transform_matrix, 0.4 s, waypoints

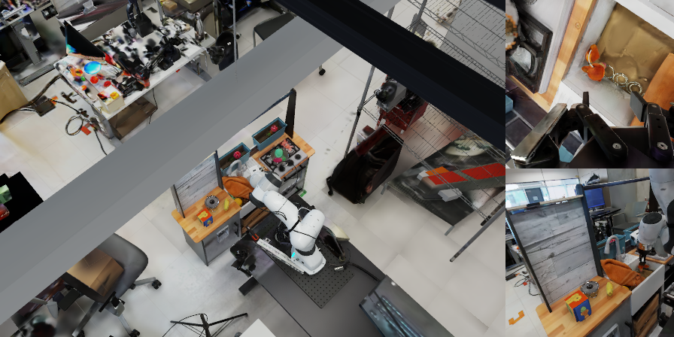R 641 -198 195, 39 -36 -85, -40 76 -50, 58. Camera -612 942 3153, 39 -34 -86, -64 -76 1
matrix: -0.830 -0.404 0.386 0.641 -0.537 0.765 -0.356 -0.198 -0.151 -0.503 -0.851 0.195; gripper: 0.058

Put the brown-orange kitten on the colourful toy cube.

matrix: -0.752 -0.497 0.433 0.666 -0.654 0.647 -0.391 -0.237 -0.086 -0.577 -0.812 0.134
